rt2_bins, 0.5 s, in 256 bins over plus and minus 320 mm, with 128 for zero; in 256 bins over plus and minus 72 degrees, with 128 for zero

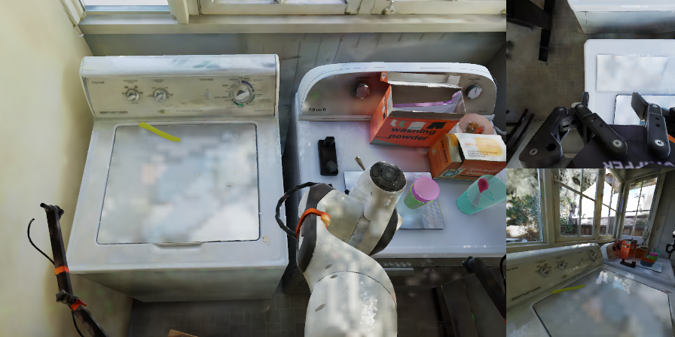R 442 -125 151, 1 0 -100, 97 23 1, 60. Camera 95 59 1090, 44 10 -89, 24 -97 1

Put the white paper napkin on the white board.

0 128 128 128 128 128 128 74
